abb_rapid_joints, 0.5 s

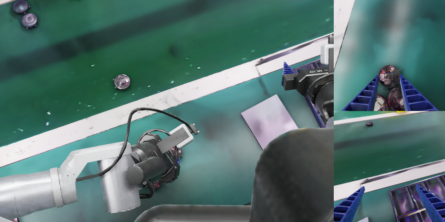R joints 2 -8 0 -119 -12 56 -95, 434 -232 95, 79 9 -60, 12 -99 1, 103. L joints -22 60 -67 -129 18 51 63, 220 99 17, 28 -41 -87, -83 -56 0, 41. Camera 95 114 950, 24 0 -97, 0 -100 0
T_ROB_R: MoveAbsJ [2.3,-8.4,0.1,-119.2,-12.4,56.4,-94.8], vmax, fine, tool0;
T_ROB_R: g_MoveTo 103.4;
T_ROB_L: MoveAbsJ [-22.2,59.9,-66.8,-129.1,18.4,50.9,62.8], vmax, fine, tool0;
T_ROB_L: g_MoveTo 41.4;

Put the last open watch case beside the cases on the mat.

T_ROB_L: MoveAbsJ [-23.1,61.7,-65.9,-132.8,20.1,53.2,62.2], vmax, fine, tool0;
T_ROB_L: g_MoveTo 56.4;
